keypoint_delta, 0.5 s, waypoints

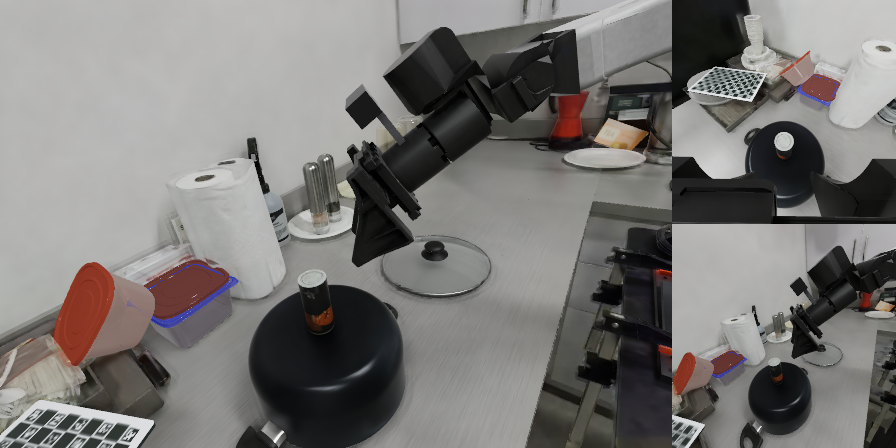R 4 213 367, -83 56 3, 4 0 100, 74. Camera 466, -6 44 89, 99 13 0

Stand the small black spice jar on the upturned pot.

done
